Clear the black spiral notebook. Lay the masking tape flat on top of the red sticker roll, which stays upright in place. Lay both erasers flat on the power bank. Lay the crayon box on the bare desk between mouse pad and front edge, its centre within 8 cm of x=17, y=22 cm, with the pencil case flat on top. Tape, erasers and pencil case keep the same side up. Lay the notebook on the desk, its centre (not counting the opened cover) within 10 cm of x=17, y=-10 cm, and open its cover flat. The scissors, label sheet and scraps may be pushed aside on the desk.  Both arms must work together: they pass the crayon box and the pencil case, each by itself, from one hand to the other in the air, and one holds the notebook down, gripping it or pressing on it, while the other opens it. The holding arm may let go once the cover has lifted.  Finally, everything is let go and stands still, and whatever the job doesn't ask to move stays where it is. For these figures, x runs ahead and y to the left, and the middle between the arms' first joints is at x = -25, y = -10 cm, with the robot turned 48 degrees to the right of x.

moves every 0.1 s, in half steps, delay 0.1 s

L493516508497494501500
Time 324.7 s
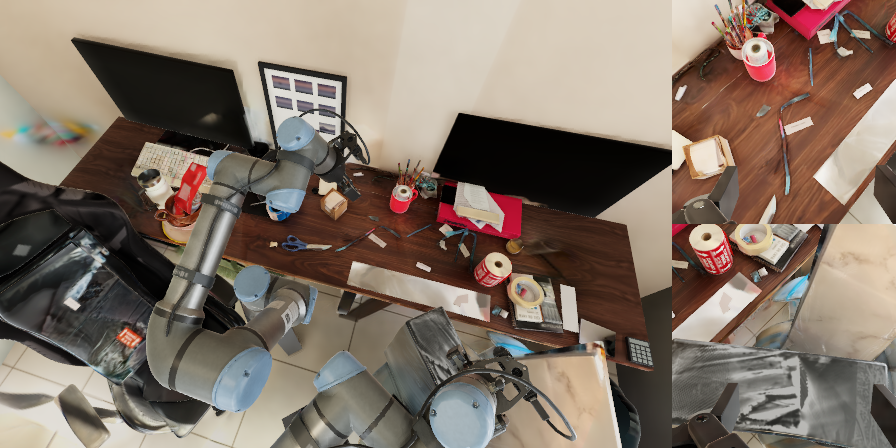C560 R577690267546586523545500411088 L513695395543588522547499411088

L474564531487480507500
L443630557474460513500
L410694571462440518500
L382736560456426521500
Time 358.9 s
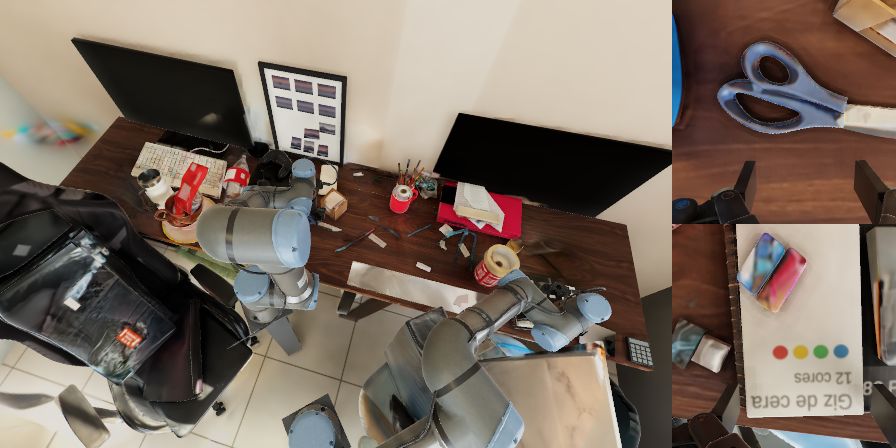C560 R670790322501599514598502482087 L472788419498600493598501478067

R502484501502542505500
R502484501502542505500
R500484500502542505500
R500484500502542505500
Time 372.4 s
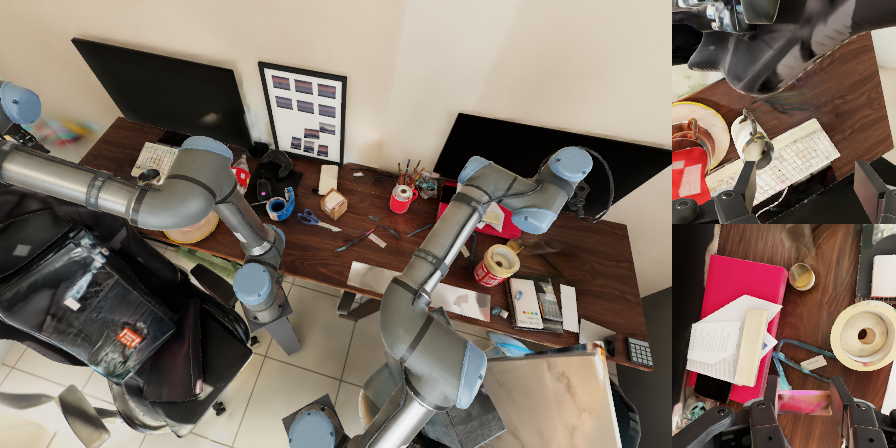C560 R637705386519595525498525403038 L294669411479594528425466557067

R448430524506482494490
R487486507
hold
hold
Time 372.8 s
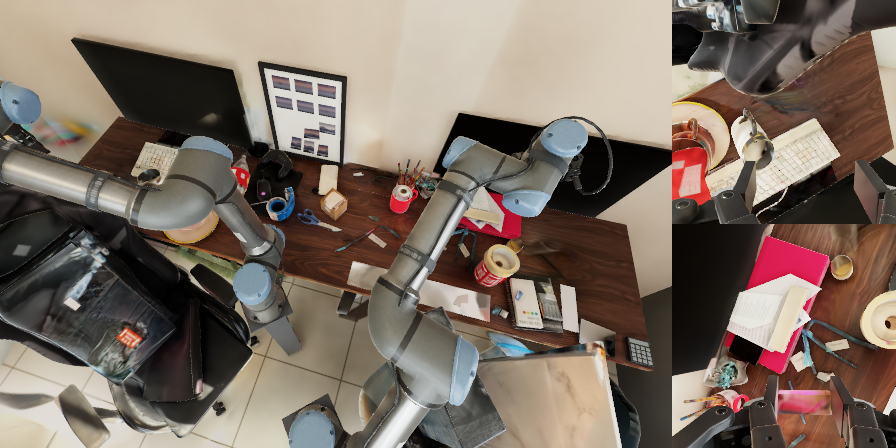C560 R627690391519593531511529405038 L294669411479594528425466557067

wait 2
R489514524501492498490
R457552590498476495490
R401606681498450487490
R334664760495428481490
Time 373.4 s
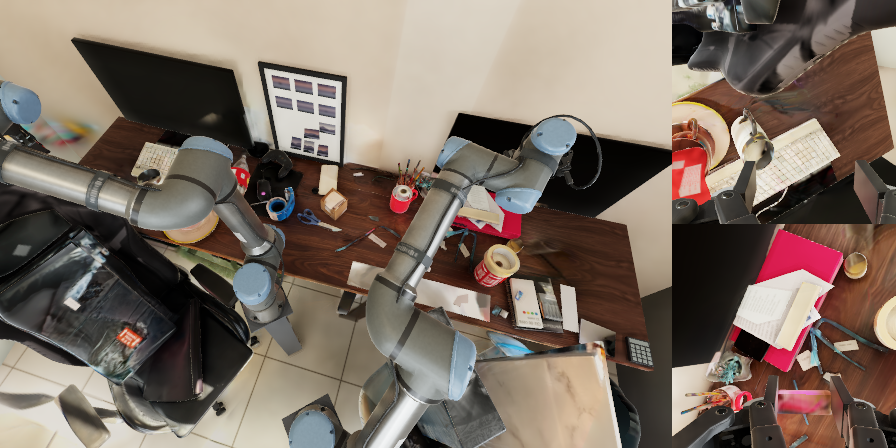C560 R622696401519593533521529407038 L294669410479594528425466557067

R374620681496448486490
R328646697495440484490
R259686723498422478490
R282664694499432481490
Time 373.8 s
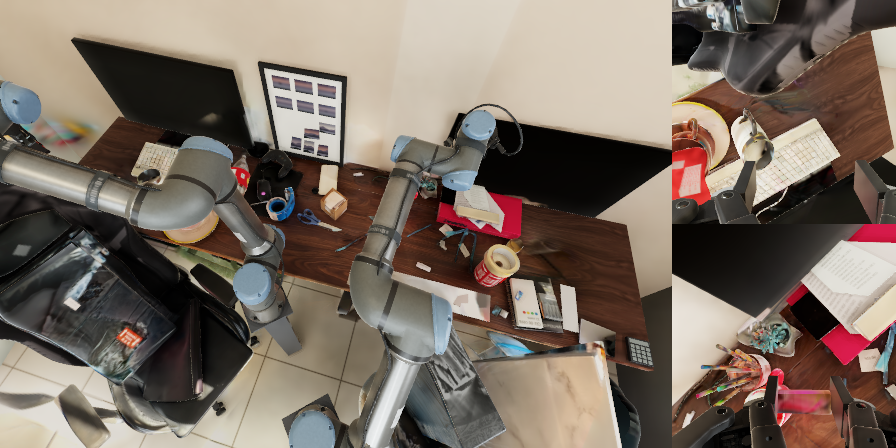C560 R593721441515591538559523422038 L294669410479594528425466557067

R259670661499434481490
R207694655501424478490
R237668631500434479490
R257654587501442482490
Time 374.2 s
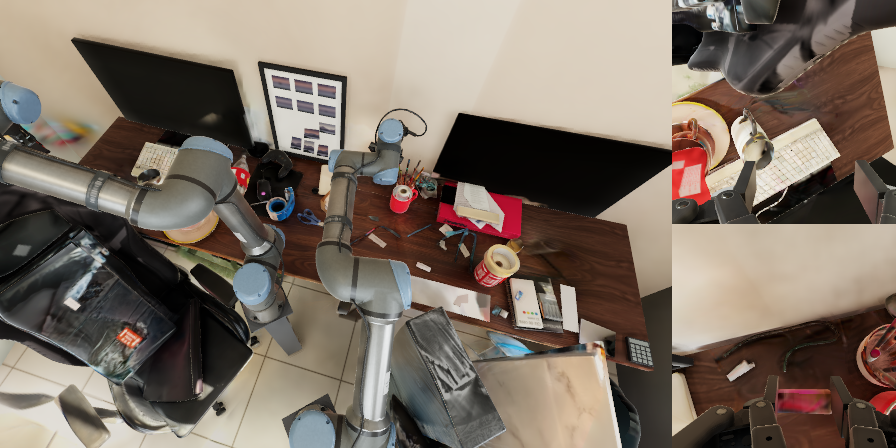C560 R542755474507590544591512460038 L294669410479594528425466557067

R256652563503442483490
R285630552502450485490
R347596524501464489490
R400564511502478492490
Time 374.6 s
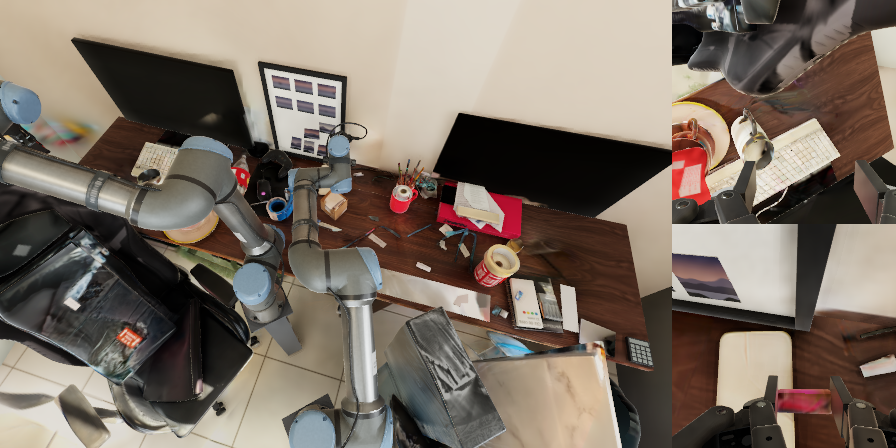C560 R503779485502589546600503491038 L294669410479594528425466557067

R417552509501482494490
R482518499
R500508500
R500504500
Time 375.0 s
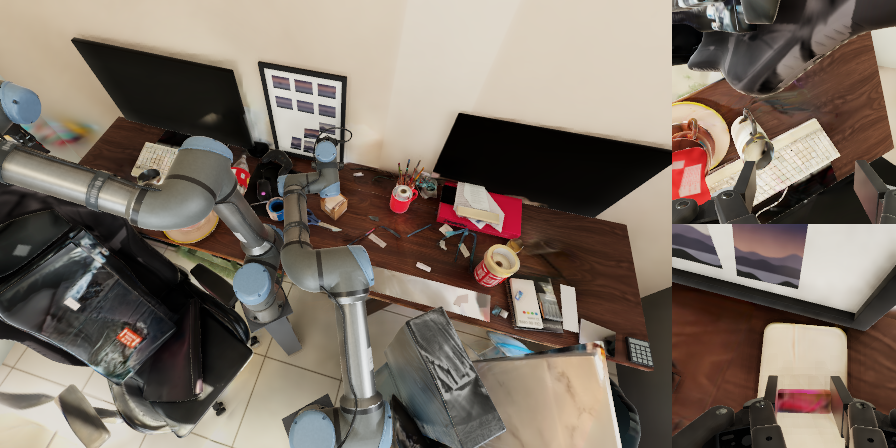C560 R492785487500588547600500500038 L294669410479594528425466557067

R500504500
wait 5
R502512501
R503524499
R503530499500502500490
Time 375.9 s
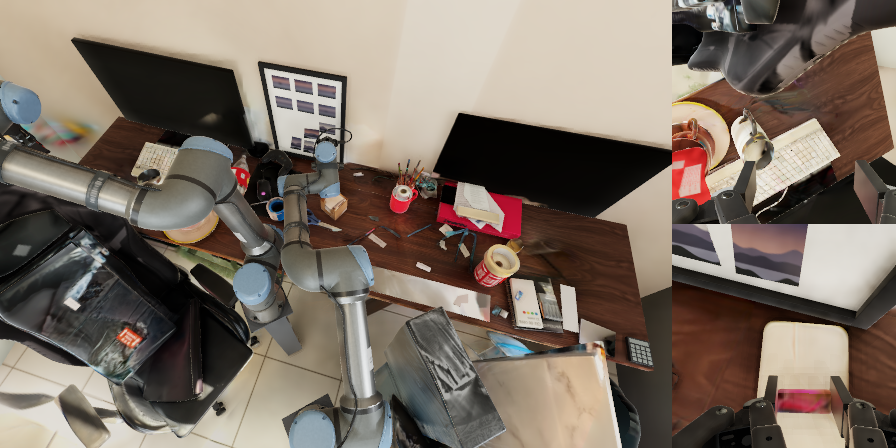C560 R492787487500588547600500500038 L294669410479594528425466557067

R503530499
R503520499
R500516500
R500514500
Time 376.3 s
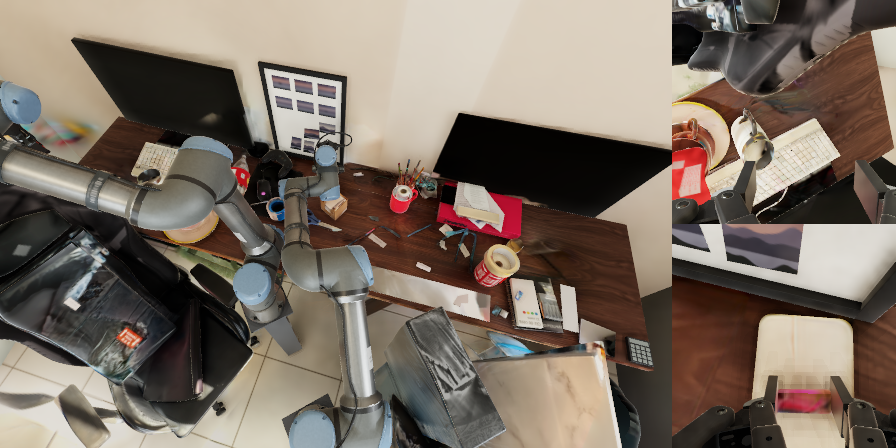C560 R492791487501588547600500499038 L294669410479594528425466557067

R500514500500500500519
R501506498500500500519
R501502498500500500519
R501502498500500500514
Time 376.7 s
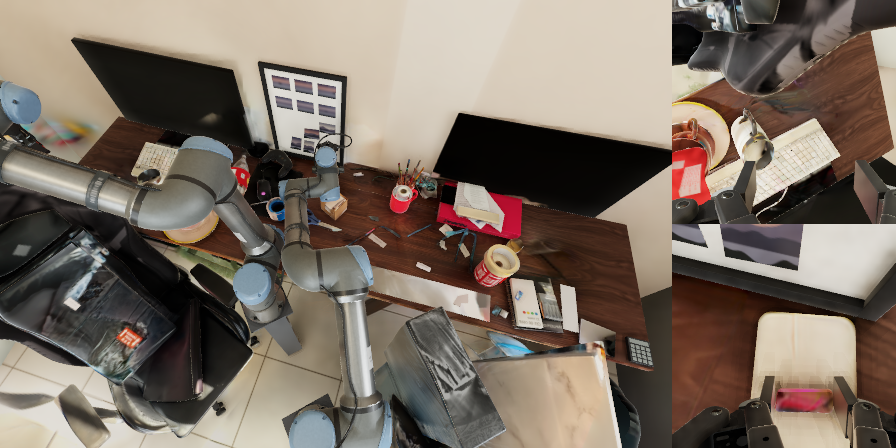C560 R492793487501588547600500499048 L294669410479594528425466557067

hold
hold
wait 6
R500490500
R500480500
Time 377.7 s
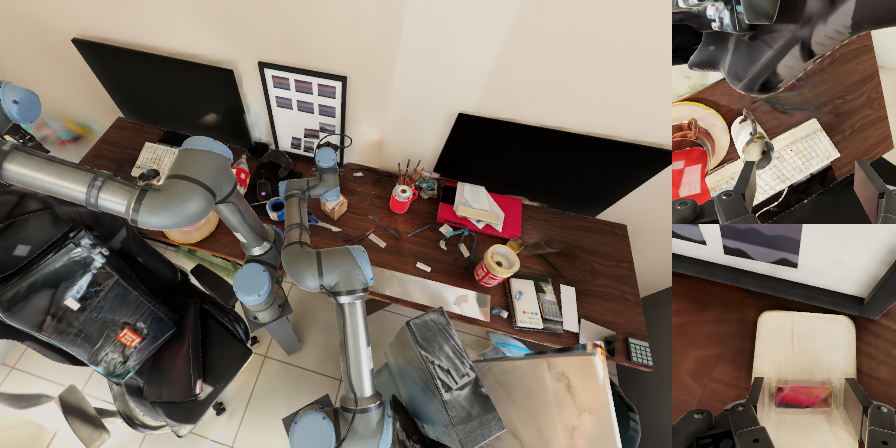C560 R492793487501588547600500499056 L294669410479594528425466557067

R500472500
R499470502
R499470502
R499470502
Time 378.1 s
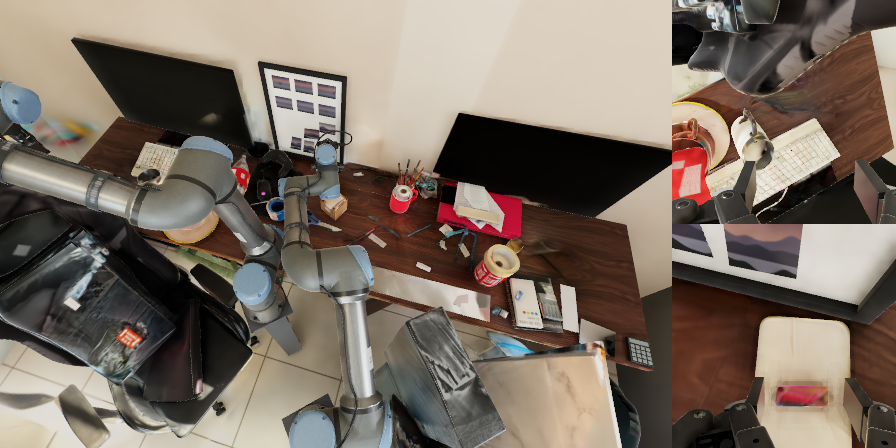C560 R492789486501588547600500499056 L294669410479594528425466557067

R500470500
R500470500
R500480500
R499492502
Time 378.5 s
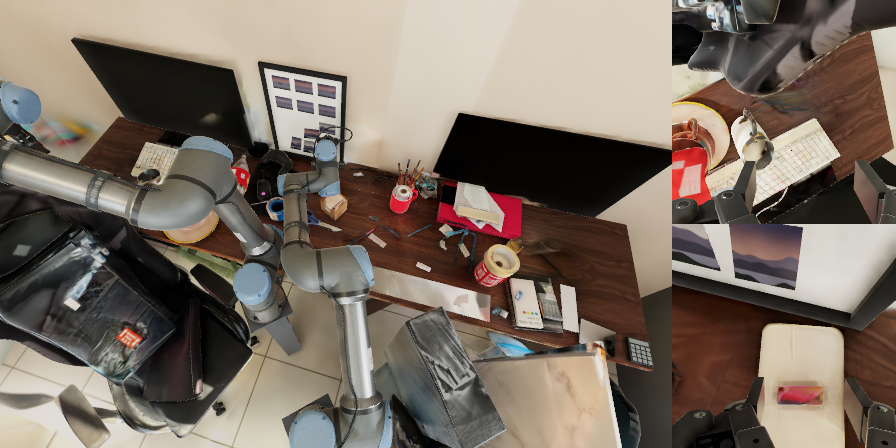C560 R492784486501588547600500499056 L294669410479594528425466557067

hold
hold
hold
hold
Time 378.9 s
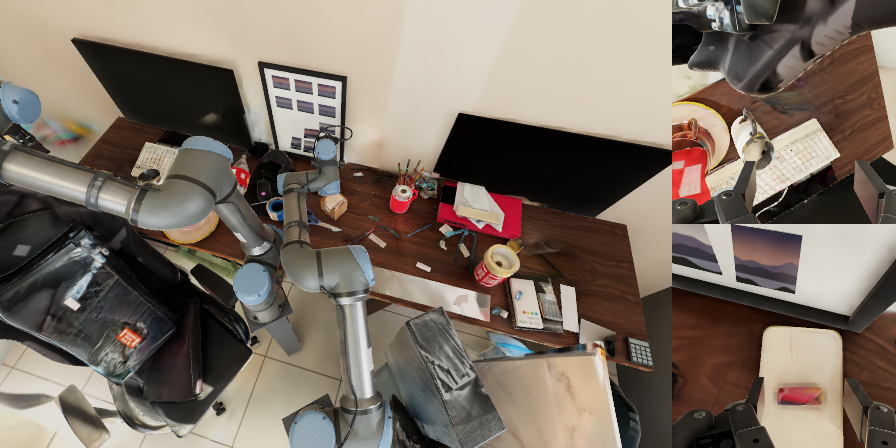C560 R492783487501588547600500499056 L294669410479594528425466557067

R524488498501506503500
R594450488500522509500
R693394470500544516500
R785338441502564524500
R703380453505546516500
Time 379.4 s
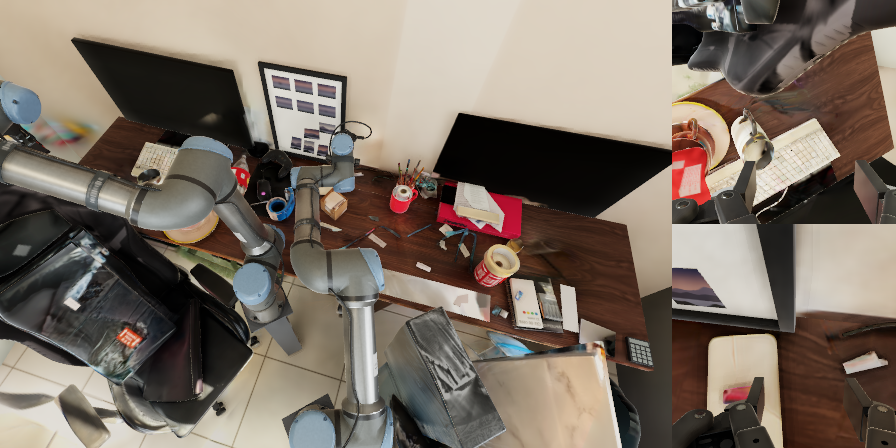C560 R515771483504589546598506481056 L294669410479594528425466557067

R733358419505556519500
R786326369506572526500
R754348381505562524500
R740342352508562523500
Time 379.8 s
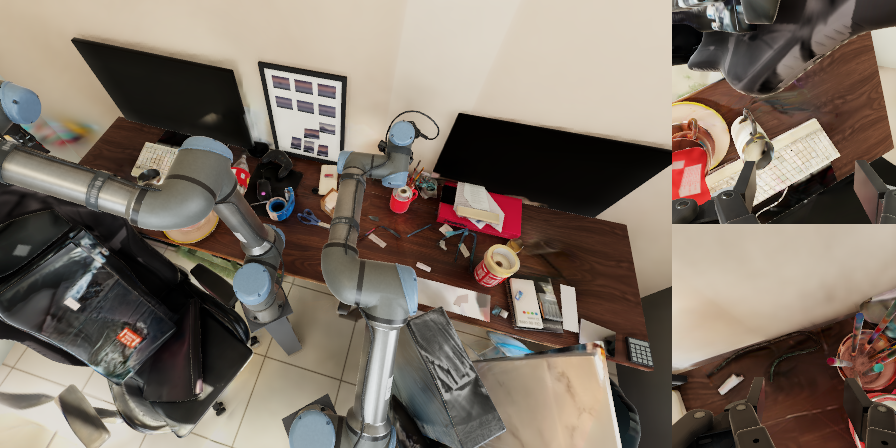C560 R564743465510588546580521444056 L294669410479594528425466557067

R757326302509574525500
R726346321509564521500
R684356314512560520500
R672358289512562520500
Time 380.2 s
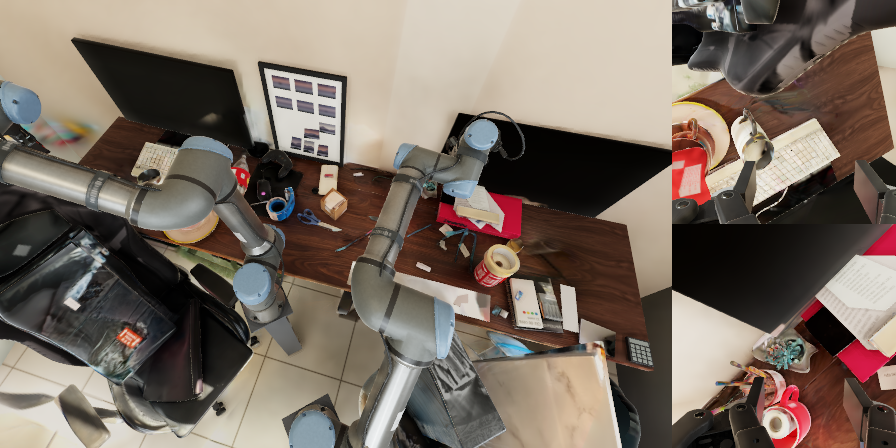C560 R604715435516587546549533419056 L294669410479594528425466557067

R650376313510556519500
R604398343508544514500
R581416359509538512500
R580416357508538511500
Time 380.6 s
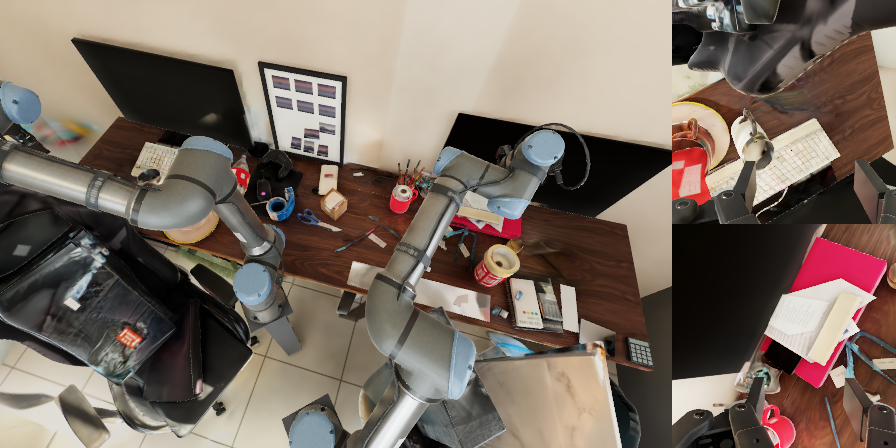C560 R630695402522587544516542411056 L294669410479594528425466557067

R528462438504516505500
R505492487
hold
hold
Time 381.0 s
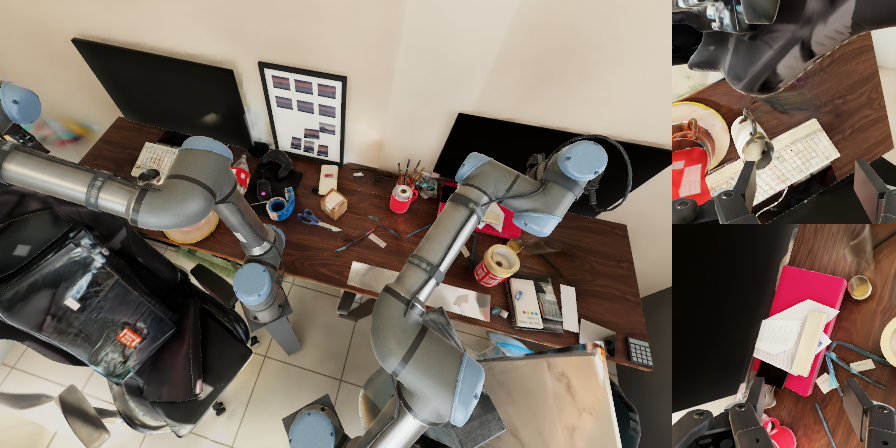C560 R636687390524586544504544411056 L294669410479594528425466557067

hold
hold
R520544488496508507500
R574652454486532522500
R629792396470562541500
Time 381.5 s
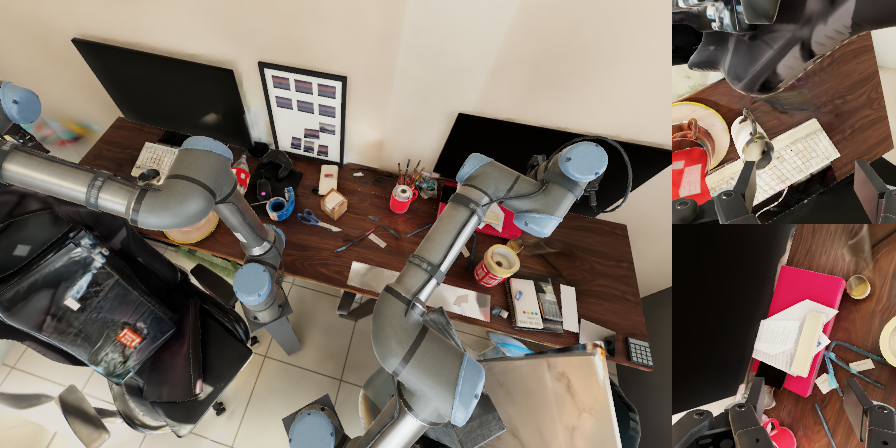C560 R639692388523588542499543410056 L294669410479594528425466557067

R602732412476550530500
R595768374470558534500
R586804337466568536500
R572760355471558532500
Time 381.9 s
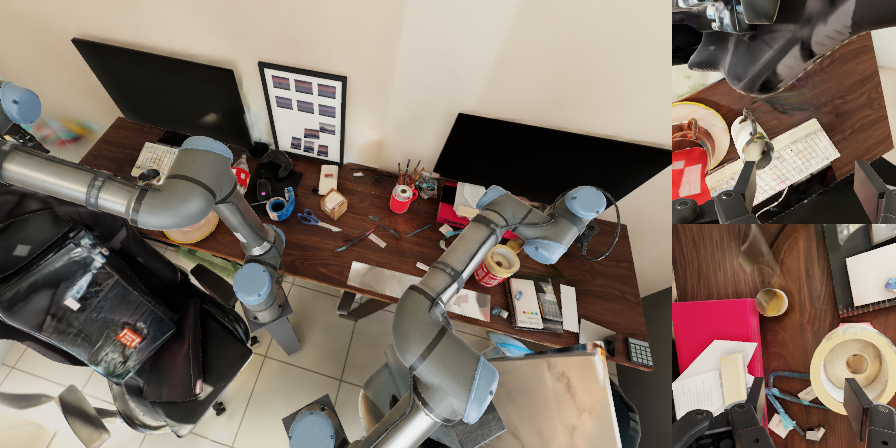C560 R658740368514597519459523412056 L294669410479594528425466557067

R539704373476546523500
R520644406482532515500
R516616422486526513500
R504528481496506503500
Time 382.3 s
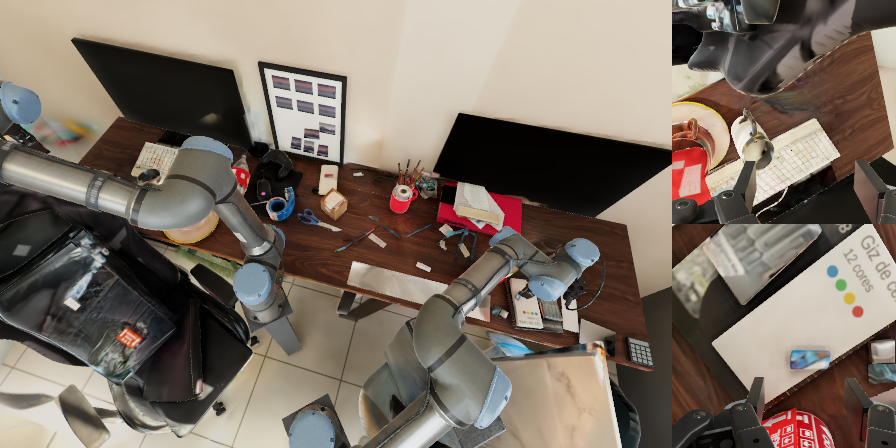C560 R667779345501600501432501427056 L294669410479594528425466557067

hold
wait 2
R501512498500498500495
R499522497500498500495
R499530497500496500495
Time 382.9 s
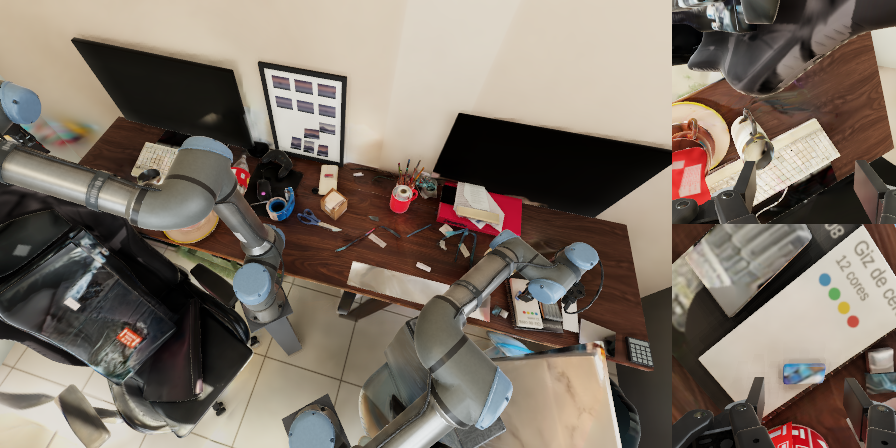C560 R667781344501600500431500427054 L294669410479594528425466557067

R500532496
R500530496
R500528496
R499524497
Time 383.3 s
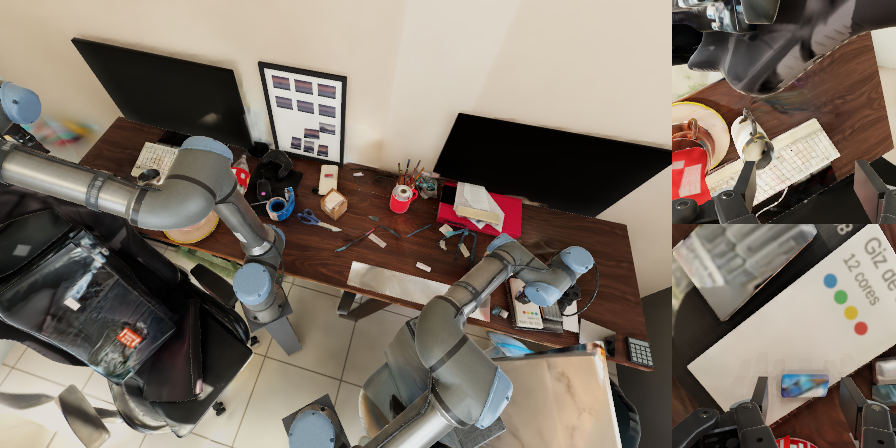C560 R667786343501600500432500426051 L294669410479594528425466557067

R501524498
R498516499499498502460
R499508497499498502460
R499502497500500500460
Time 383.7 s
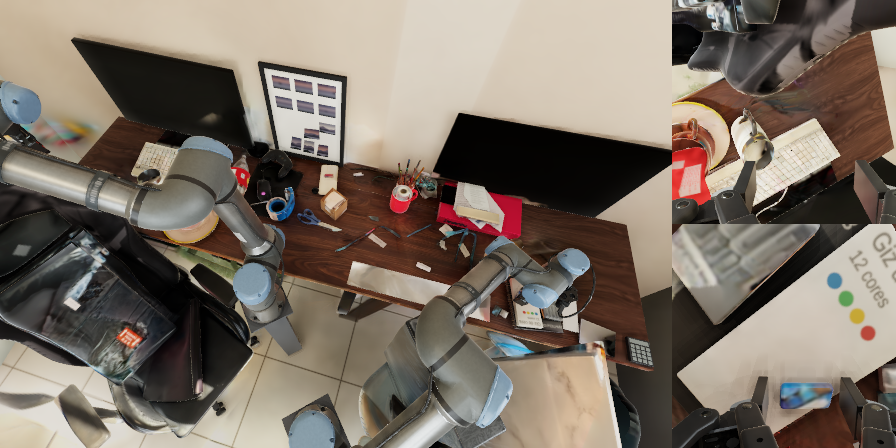C560 R667790343500600500433500426043 L294669410479594528425466557067

R499502497500500500464
R500502500500500500467
R498502499500500500467
R500502500500500500467
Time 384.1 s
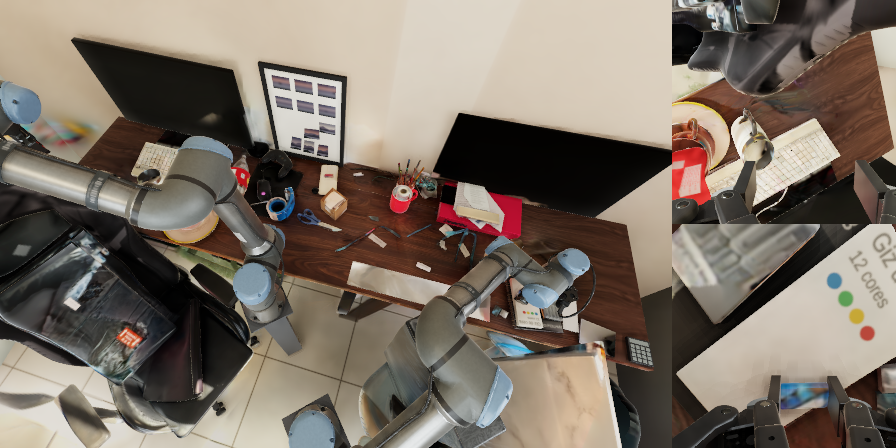C560 R667789343500600500433500426034 L294669410479594528425466557067

hold
hold
hold
hold
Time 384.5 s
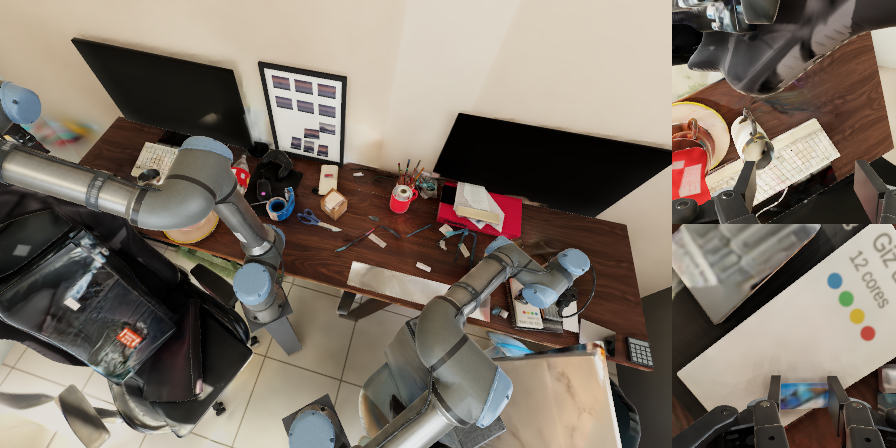C560 R667790343500600500433500426034 L294669410479594528425466557067

R498494499
R498488499
R498480499
R502474501
R503466502
R503466502
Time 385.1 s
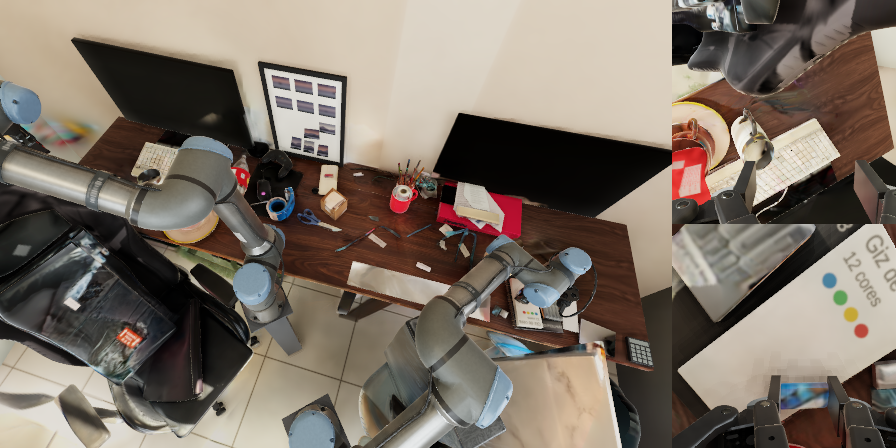C560 R666787343500600499433499426034 L294669410479594528425466557067

R502464501
R502464501
R502474501
R502484501
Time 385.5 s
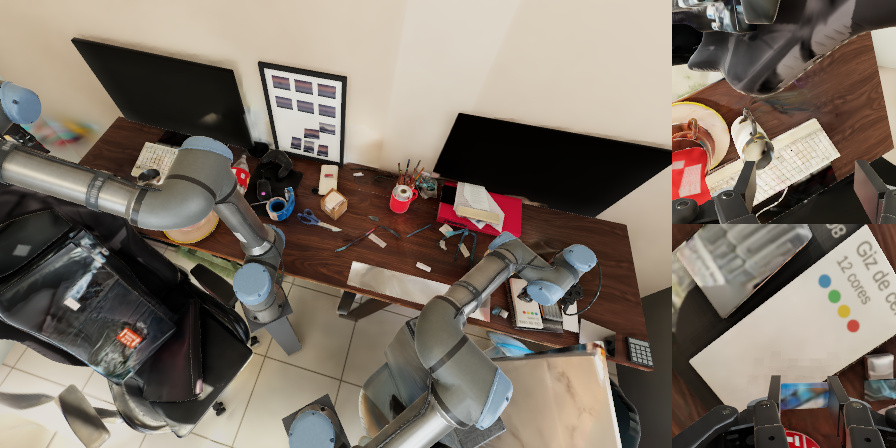C560 R667783343500600499433499426034 L294669410479594528425466557067

R502492501
R502492501
R502492501
R502492501
R502494501
R502496501
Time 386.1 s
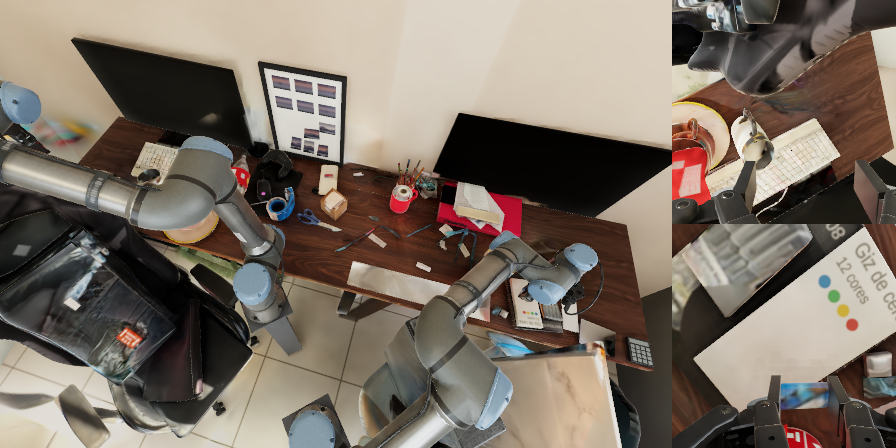C560 R667782343500600500433500426034 L294669410479594528425466557067

hold
hold
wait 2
R483464506498492499490
R441374520495468497490
